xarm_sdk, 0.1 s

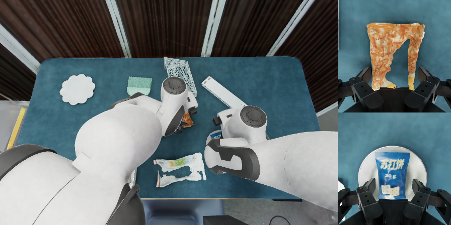R 385 -244 32, -1 -1 -100, 29 -96 0, 68. L 496 -34 19, -1 0 -100, -94 -34 1, 85. Camera 216 -15 849, 36 0 -93, -3 -100 -1
right.set_servo_cartesian([384.6, -244.0, 31.7, 179.8, 0.9, 16.8])
right.set_gripper_position(678)
left.set_servo_cartesian([495.6, -33.6, 19.1, 179.6, 0.4, -69.9])
left.set_gripper_position(848)

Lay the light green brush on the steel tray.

right.set_servo_cartesian([384.4, -243.9, 90.5, 179.8, 0.5, 16.8])
right.set_gripper_position(848)
left.set_servo_cartesian([509.3, -13.2, 74.4, 179.2, 0.9, -59.5])
left.set_gripper_position(500)
